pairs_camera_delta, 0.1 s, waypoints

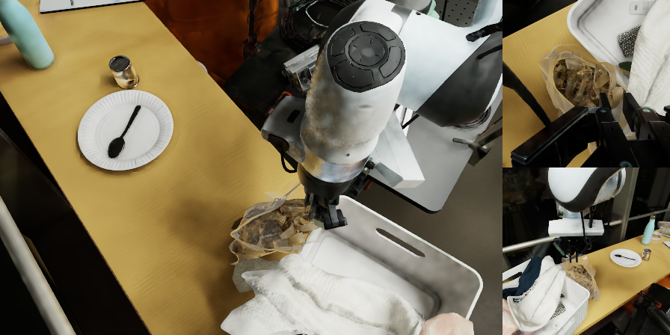R 98 62 697, 0 48 88, 23 85 -47, 20. Camera 919, 0 -46 -89

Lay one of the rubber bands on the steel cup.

position x=+3 y=+7 z=+12 rotation rx=+1.2 ry=+1.1 rz=+1.4 grip=+1
